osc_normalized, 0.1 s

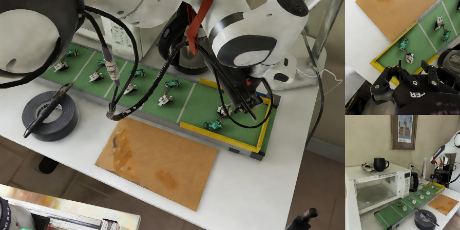R 451 -460 122, 2 16 -99, 75 65 12, 66. Camera -52 -413 818, 51 12 -85, 23 -97 0

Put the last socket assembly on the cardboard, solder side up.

[0.017, 0.010, -0.067, -0.013, 0.051, -0.007, -0.17]
